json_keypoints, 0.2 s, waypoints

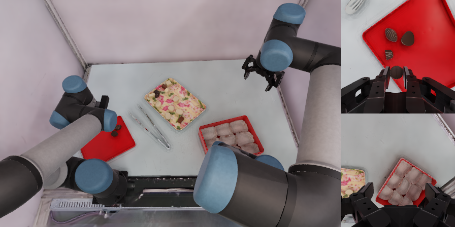R 326 -311 312, -3 1 -100, -69 -72 1, 85. L 291 378 96, 0 0 -100, -100 6 0, 22. Camera -189 2 960, 51 3 -86, -1 -100 -4
{"right": {"points": [329.1, -312.2, 432.2, 362.2, -273.3, 311.6, 289.4, -348.9, 312.9]}, "left": {"points": [290.7, 377.6, 216.4, 270.1, 379.4, 96.4, 312.4, 376.7, 96.5]}}

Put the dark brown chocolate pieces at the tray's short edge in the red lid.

{"right": {"points": [329.1, -312.2, 432.1, 362.2, -273.2, 311.5, 289.4, -348.9, 312.8]}, "left": {"points": [276.9, 390.2, 168.0, 266.6, 391.9, 48.0, 286.8, 390.4, 48.0]}}
